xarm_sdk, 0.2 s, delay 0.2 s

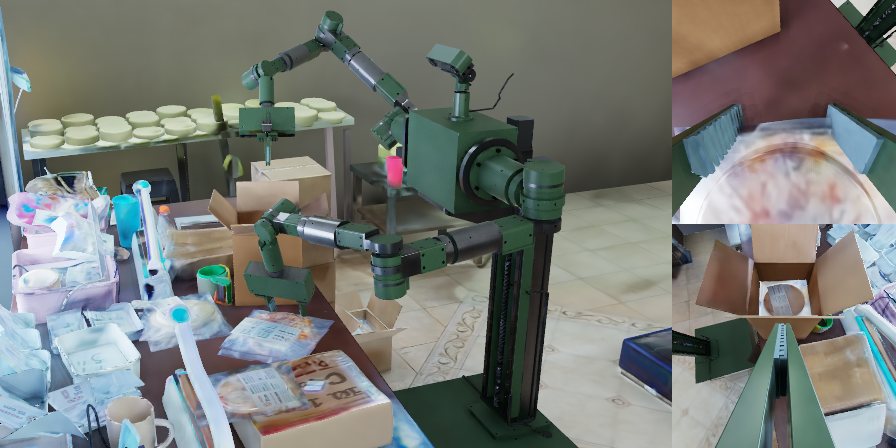R 425 -287 317, 18 62 -77, 96 -28 0, 0. L 475 56 24, -28 -33 -90, -76 64 0, 76. Camera 946 1676 868, -32 -88 -34, -94 34 0
right.set_servo_cartesian([424.7, -287.0, 316.8, -179.8, -40.1, 73.6])
right.set_gripper_position(0)
left.set_servo_cartesian([475.3, 55.5, 23.9, -179.9, -25.4, -130.2])
left.set_gripper_position(750)

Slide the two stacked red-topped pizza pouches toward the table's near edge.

right.set_servo_cartesian([424.7, -287.0, 316.8, -179.7, -40.0, 73.5])
left.set_servo_cartesian([482.9, 74.8, 23.2, -180.2, -25.3, -129.5])
left.set_gripper_position(781)
